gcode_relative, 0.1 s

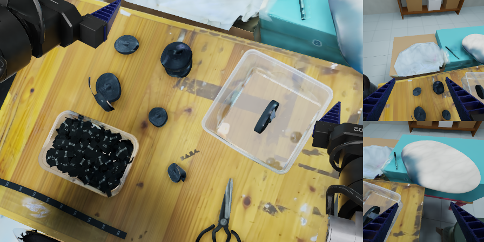R 432 -220 117, 79 12 -61, 14 -99 -1, 103. L 444 218 259, 82 -13 -56, -16 -99 0, 103. Camera 198 -147 854, 17 26 -95, 35 -92 -19

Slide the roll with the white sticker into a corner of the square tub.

T1 G91 G1 X-2.9 Y5.4 Z-1.4 A1.0 B2.2 C-2.4 S90.6
T2 G91 G1 X-0.1 Y-4.5 Z-9.8 A0.9 B2.9 C-1.8 S103.4
